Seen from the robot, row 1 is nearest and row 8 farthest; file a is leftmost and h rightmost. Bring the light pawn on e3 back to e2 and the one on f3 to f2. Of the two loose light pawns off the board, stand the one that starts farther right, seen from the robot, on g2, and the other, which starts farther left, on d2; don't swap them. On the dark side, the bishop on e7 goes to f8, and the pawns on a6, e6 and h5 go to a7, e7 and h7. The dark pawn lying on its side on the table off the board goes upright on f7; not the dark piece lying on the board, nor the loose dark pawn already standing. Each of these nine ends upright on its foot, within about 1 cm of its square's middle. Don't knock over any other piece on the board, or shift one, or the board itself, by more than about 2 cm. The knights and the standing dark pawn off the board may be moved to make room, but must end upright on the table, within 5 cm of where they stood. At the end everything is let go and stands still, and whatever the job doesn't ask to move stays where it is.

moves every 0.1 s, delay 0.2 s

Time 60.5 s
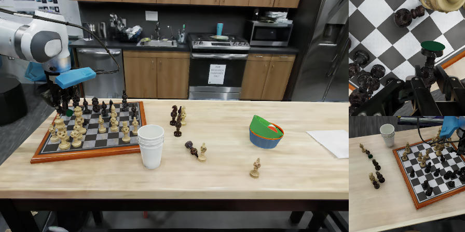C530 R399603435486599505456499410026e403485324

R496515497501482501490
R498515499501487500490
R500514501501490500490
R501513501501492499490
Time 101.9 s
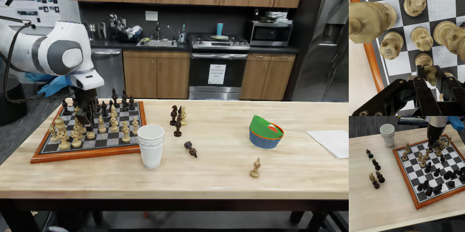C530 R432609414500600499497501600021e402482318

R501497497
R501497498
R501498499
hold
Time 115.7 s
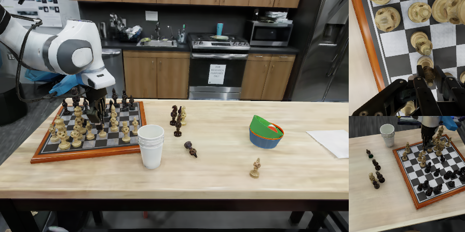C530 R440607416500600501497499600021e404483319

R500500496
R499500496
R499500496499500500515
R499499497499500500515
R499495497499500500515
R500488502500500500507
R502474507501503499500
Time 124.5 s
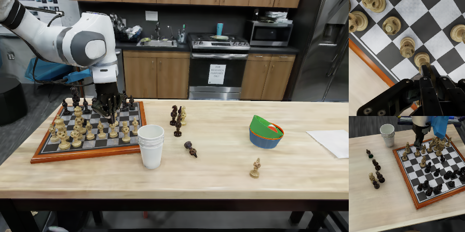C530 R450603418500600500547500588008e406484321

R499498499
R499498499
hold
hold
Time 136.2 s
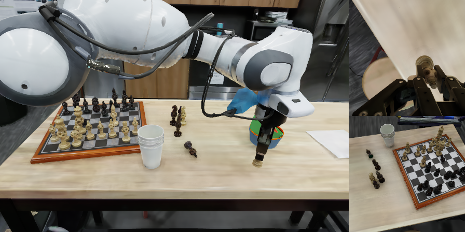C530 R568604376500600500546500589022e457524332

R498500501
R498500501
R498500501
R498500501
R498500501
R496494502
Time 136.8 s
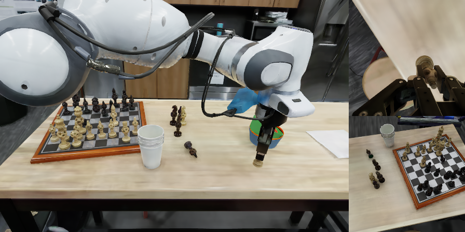C530 R568603376500600500547500588022e457524332

R495487502
R484478507
R473470510
R461470514
R451474514
R446480512
R445484510
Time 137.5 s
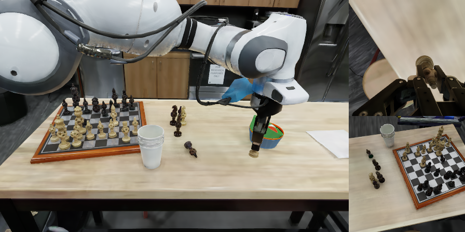C530 R565598380501600500547500588022e455521332

R446487509
R447488508
R460492503
R460492503
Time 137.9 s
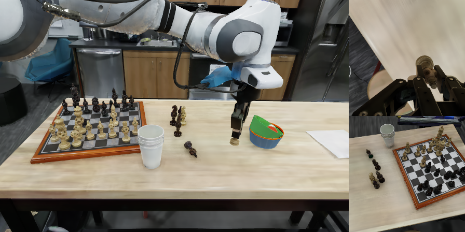C530 R550591387499600499547502588022e445509333

R460491504
R455490507
R464492505
R462491506
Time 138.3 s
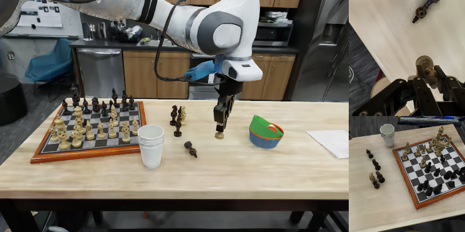C530 R539589390498600498547502588022e438502332

R461490506
R456489508502501498490
R465492506502500498490
R463491507503500498490
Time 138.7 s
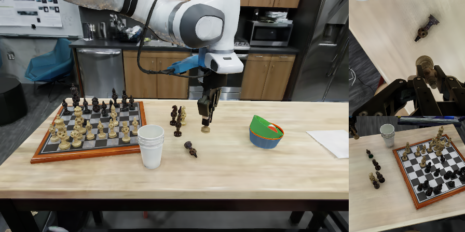C530 R530586393498600498547503588022e432497331

R461491508503500498490
R456490510503500498490
R465492508502500498490
R463491509502500498490
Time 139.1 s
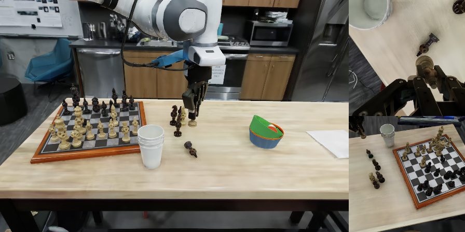C530 R520583397498600498547503588021e426493328

R461491510503500498490
R456490511503500498490
R465492508503500498490
R463491509503500498490
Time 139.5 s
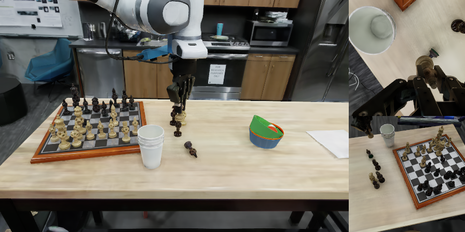C530 R508580402498600498547503588021e421489326

R462491509503500498490
R457490511503500498490
R466492508503500498490
R464492509
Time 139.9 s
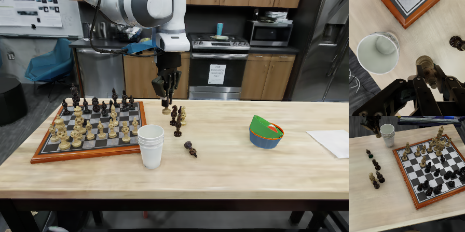C530 R498577405498600498547503588021e416487323

R462493509
R456493511
R465495508
R463496508
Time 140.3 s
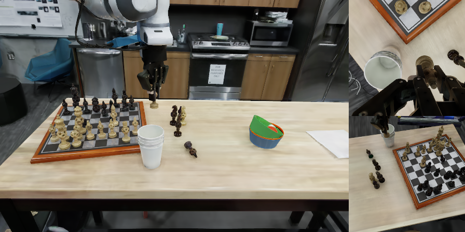C530 R488574410499600498547502588021e413485320

R461498508
R456499511
R465500508
R465507508
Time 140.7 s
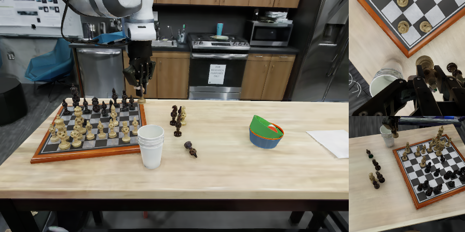C530 R479573413499600499547502588021e410484319

R466514508
R464519509
R470530508
R478539505
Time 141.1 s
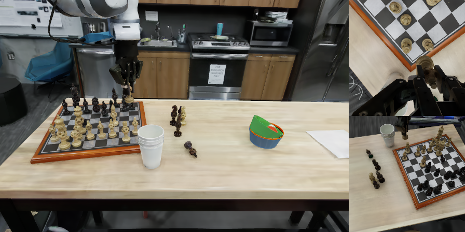C530 R467574417499600498547502588021e407483318

R487541501
R494546500
R498548500
R499541502
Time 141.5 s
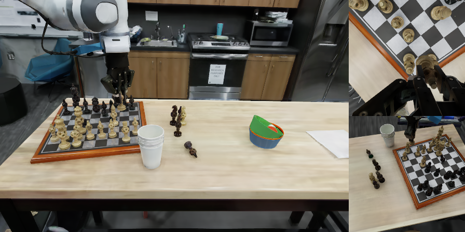C530 R460584419499600498547502588021e407483319

R499538502
R499533503
R498529503
R498521503
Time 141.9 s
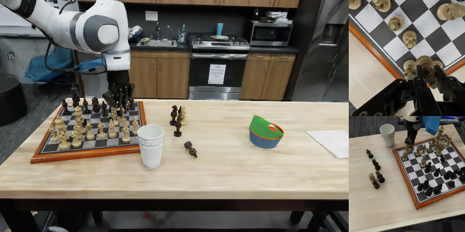C530 R460596418500600498547502588021e408484322

R497518503
R498516503
R497515503
R497515503
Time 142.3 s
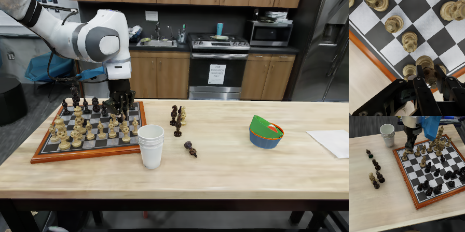C530 R460601418500600498547502588021e409486324

R497513503
R497513503
R497513503
R497512503503500501490
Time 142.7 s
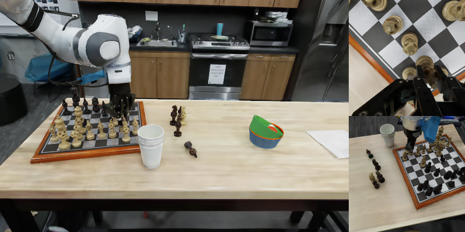C530 R460604418500600498547502588021e409486326

R497510503503500501490
R497507503503500501490
R497505504503500501490
R497504504504500501490
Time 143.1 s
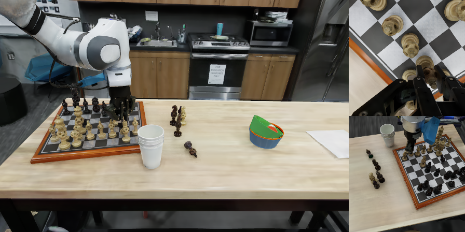C530 R460607418500600497547502588021e409487327

R497504504504500501490
R497504503503500501490
R497503501
R498501500
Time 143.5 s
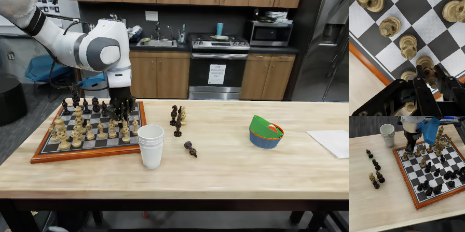C530 R460607419500600499548501588022e409487327

hold
hold
hold
hold
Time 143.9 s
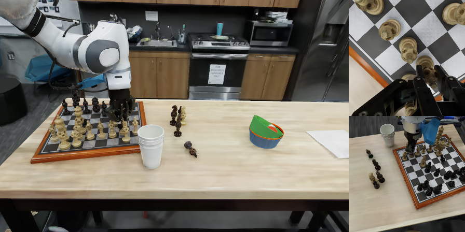C530 R459608419500600500548500588022e409487327

hold
R500498499500500500514
R500498499500500500509
R500492499500500500509
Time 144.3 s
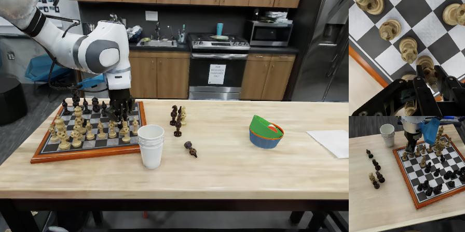C530 R459608419500600500547500588022e409487327

R500486499
R502471498502503503507
R504458497504506507507
R515448490506509513505
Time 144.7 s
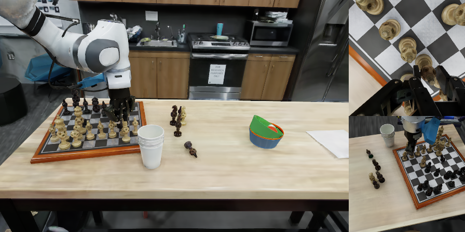C530 R459607420500600501547499588032e409486326

R527444484508512517500
R538452480509512517500
R542462479509512516500
R536474482507509514500
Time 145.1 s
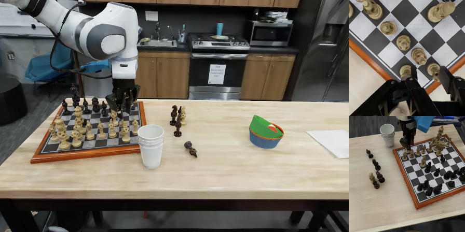C530 R463594418489599510555498583038e409484320

R534482484507509514500
R535486486508509514500
R534489487507508513500
R539492486508508512500
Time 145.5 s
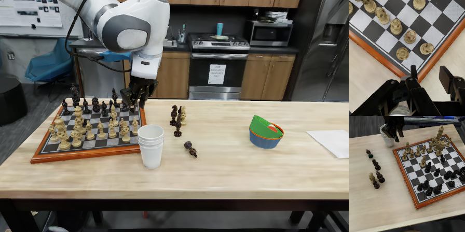C530 R475586412477595523565497576038e412483316

R542494486508508513500
R539496488508508512500
R542498488508508512500
R544499488509508512500
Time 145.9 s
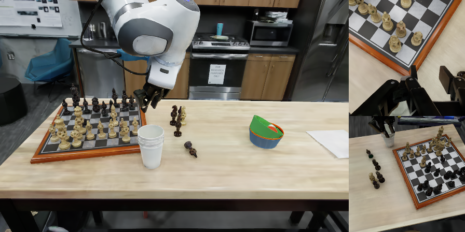C530 R484583408471589534572497570038e415484315

R540500489509507512500
R543501488510507512500
R545503487510508512500
R542504488509507511500
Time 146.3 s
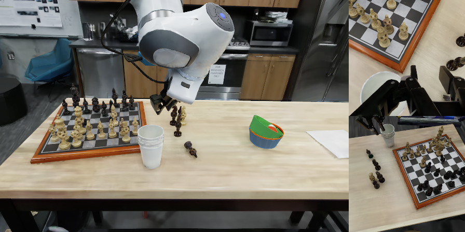C530 R497581403466580549579497561038e421486317

R543508487510507511500
R544511487511508511500
R540512489511507510500
R538520488512507510500
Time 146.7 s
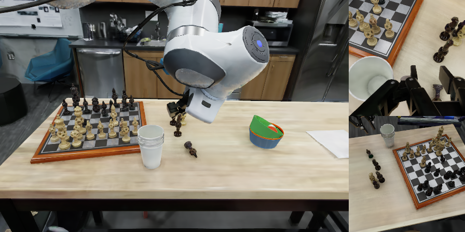C530 R509582399464570562585497552038e429490318

R536527489513507510500
R531528491511506509500
R523534495509505508500
R514535499507503507500
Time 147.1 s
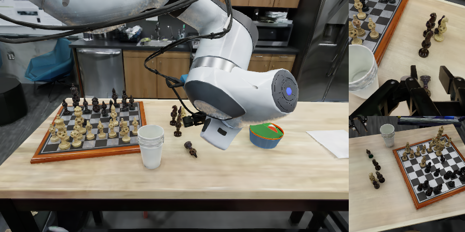C530 R519587394467558574590497543038e437495319

R508533503506501506500
R504529504505500506500
R504522503505500505500
R503517502503499504500
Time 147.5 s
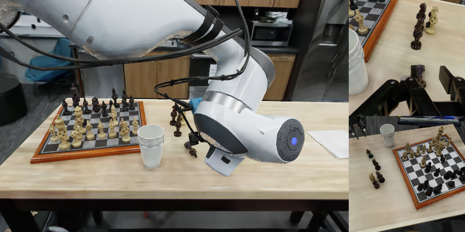C530 R524597393469551580593498537038e443500321

R503514502502499504500
R502512502502498503500
R502511502501498503500
R502512502501498503500
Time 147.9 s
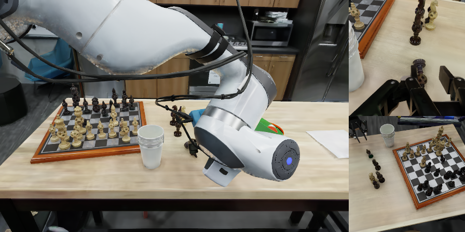C530 R524602393470548582593498536038e446503322

R502512502501498503500
R502511502501498503500
R502509502501498503500
R502506502501499503500
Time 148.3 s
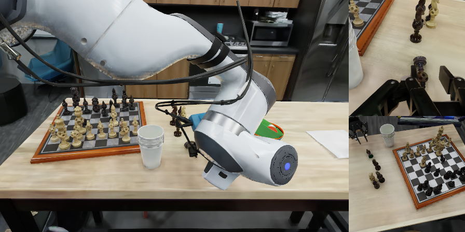C530 R524604393469548582593498536038e447504322

R502504502501499503500
R502503501501499503500
R502503501500498503500
R502503501500498503500
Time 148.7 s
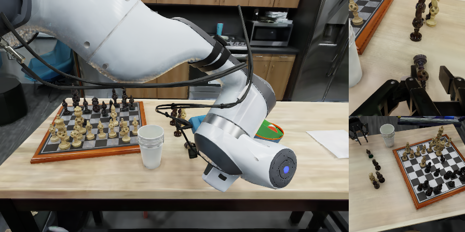C530 R524606393469548582593498536038e448505322

R501503501500498503500
R501503500500499503500
R500502499
hold
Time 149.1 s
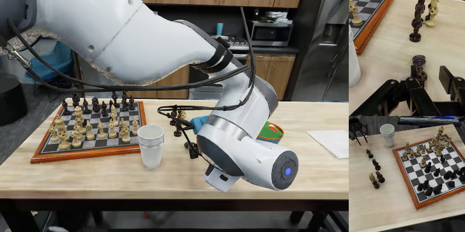C530 R525606394468547583593498537038e449506322

hold
R498498500
R498499500
R498500499
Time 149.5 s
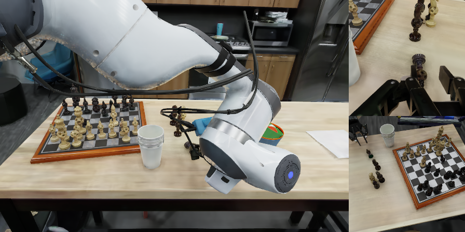C530 R525607394467546583593499537038e450507322

R498500499
R498499499
hold
hold
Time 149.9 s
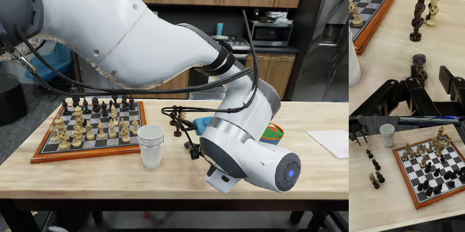C530 R525607394467546582593500537038e450507322

R498504503500498500500
R498510507500497500500
R496516511500497500500
R497521513500497500500
R497524513
R500521511
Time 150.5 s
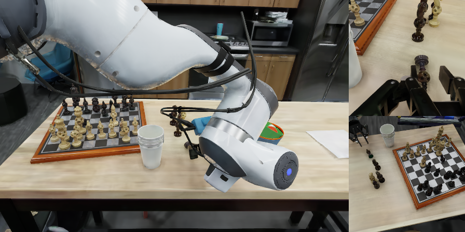C530 R523608395465546582592501539038e450508323

R501519510
R503516509
R504515509500500497500
R504515509500500496500
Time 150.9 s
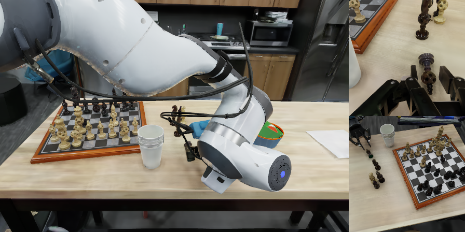C530 R521612398463546581591503541038e452510324

R505514508500501496500
R505515508501501496500
R505515508501501496500
R506513507501501496500
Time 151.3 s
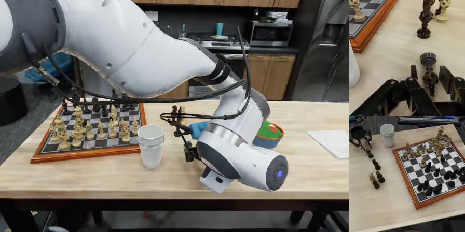C530 R520614399462546580591504542038e452511325

R507511506501501496500
R508510505501502496500
R508509505501502496500
R508508505501502496500
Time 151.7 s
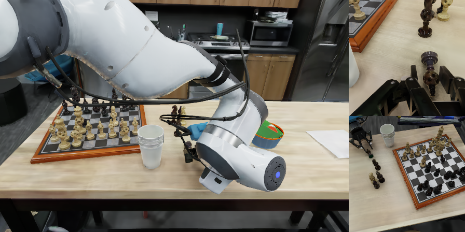C530 R520616399461546580591504542038e453512326

R508508505501502496500
R506507505502501496500
R504505504501501497500
R503503502
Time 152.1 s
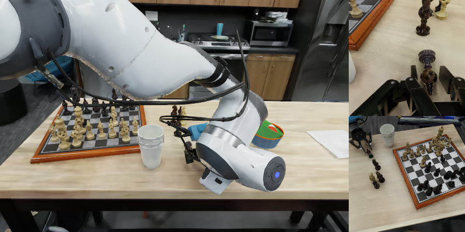C530 R521617400463547580591502541038e453512326

hold
hold
R500498499
hold
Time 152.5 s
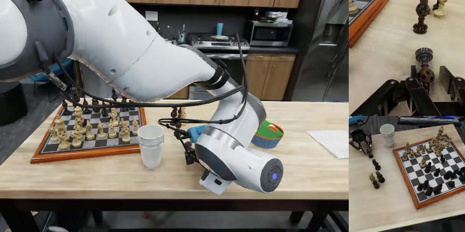C530 R522618401464547581591500541038e453513327

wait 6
R498500500500500501463
R498500500500500501463
R499500499500500501466
R499500499500500501476
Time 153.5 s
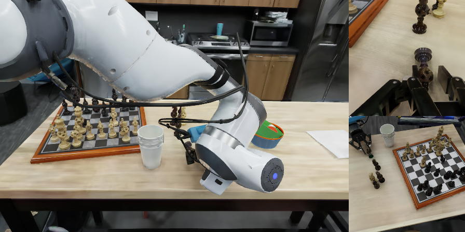C530 R522618401464547581591500541029e453513327

R499494499500500501477
R499488499500500501477
R499474499500500501477
R498460500
R497464499
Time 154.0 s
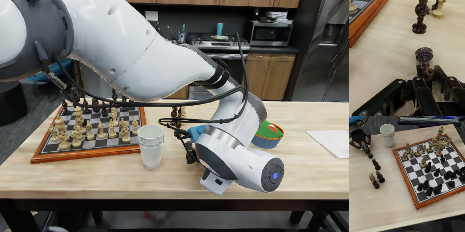C530 R522617401465547581591499541023e453513327

R494473498
R492486496
R490496495499498503490
R490499495498498503490
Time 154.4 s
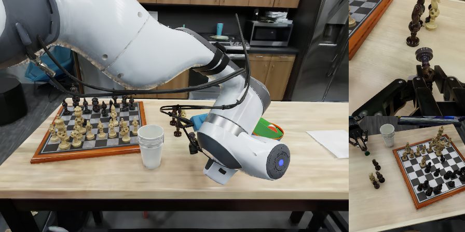C530 R524609402466547582592497539023e451510326

R490499495498498503490
R492498495498499502490
R495497496
R497496498
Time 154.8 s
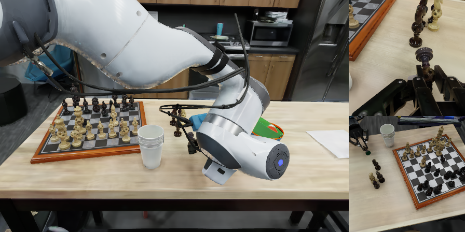C530 R523609401465546581592499540023e450509325

R499497499
hold
hold
hold
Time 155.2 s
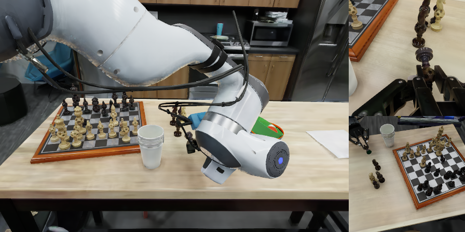C530 R522608401464547581591500540022e450508325

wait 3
R498496503498496499490
R495491505496493498490
R487489512492487495490
R481488519489483493490
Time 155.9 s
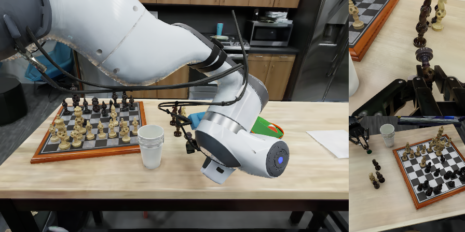C530 R521608400464547580591500541022e449508325

R476490525487480492490
R474493527487479491490
R475496527487479490490
R476499526488480489490
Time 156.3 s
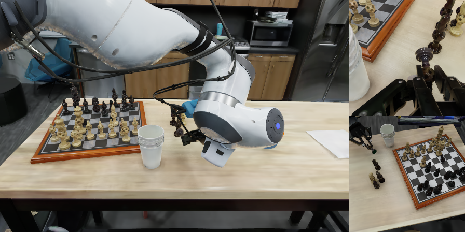C530 R515605403455556569584500554022e446506327

R477499525488480488490
R478499524489480487490
R479499525490480486490
R479499526490480485490
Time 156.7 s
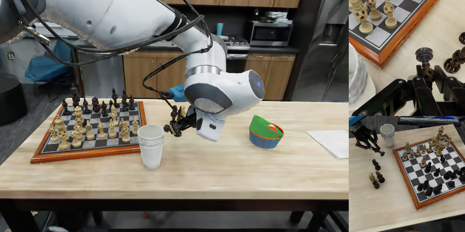C530 R504604411447570548568501573022e441505333

R480499527491480484490
R480499528492480484490
R480499528494480483490
R480499528495480483490
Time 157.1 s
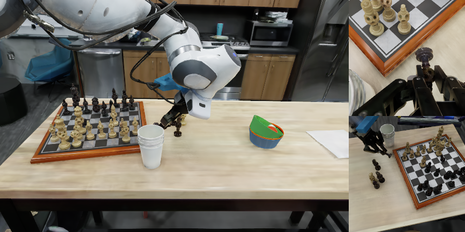C530 R494604417448581528550502586022e436505337

R480499528496479483490
R479499529497479483490
R478498530498478482490
R478498530499477482490
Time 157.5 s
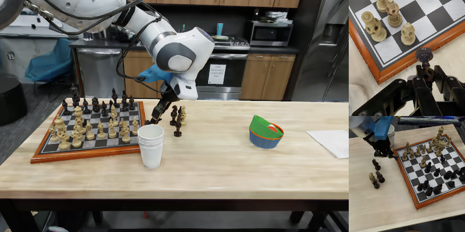C530 R486603424457590512532502595022e429503341

R476498530500477482490
R475498529501476483490
R474499528502476483490
R473500526503476484490
